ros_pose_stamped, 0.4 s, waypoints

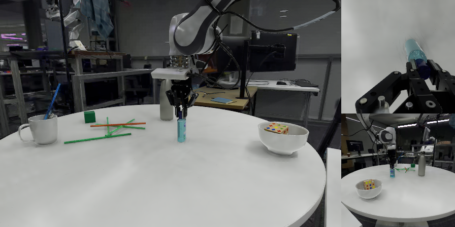R 619 -44 104, 0 -1 -100, 100 0 0, 23. Camera 198 598 302, 57 -78 -24, -81 -59 0
pose: {position: {x: 0.6186, y: -0.0442, z: 0.1037}, orientation: {x: 0.707, y: 0.707, z: -0.003, w: 0.004}}
gripper: {position: 0.0229}

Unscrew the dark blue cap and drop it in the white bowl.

pose: {position: {x: 0.6176, y: -0.0448, z: 0.1025}, orientation: {x: 0.707, y: 0.707, z: -0.002, w: 0.002}}
gripper: {position: 0.0002}
